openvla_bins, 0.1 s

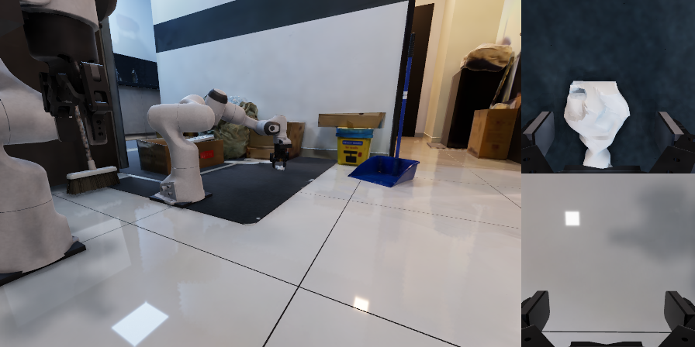R -271 -53 350, 1 97 24, -87 -11 48, 85. L 127 -49 1563, 0 97 23, -89 11 -45, 72. Camera 347, 0 -97 -24

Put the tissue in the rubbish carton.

128 128 128 128 128 128 255 128 128 128 128 128 128 217
